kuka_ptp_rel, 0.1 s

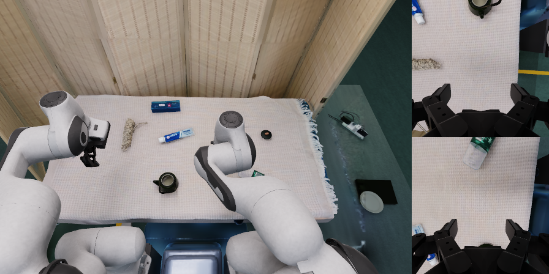R joints 8 -35 13 -159 7 130 59, 346 -127 261, 11 0 -99, -99 -2 -11, 70. L joints 5 -41 10 -152 6 113 56, 328 344 329, 5 -2 -100, -100 1 -5, 85. Camera -123 -46 1156, 54 -1 -84, 1 -100 2

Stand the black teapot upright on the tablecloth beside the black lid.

R: PTP_REL {A1 0.33, A2 1.80, A3 1.66, A4 0.32, A5 -0.05, A6 1.68, A7 1.91}
R: GRIP(66.1)
L: PTP_REL {A1 0.20, A2 0.20, A3 0.36, A4 0.15, A5 0.20, A6 0.03, A7 0.40}
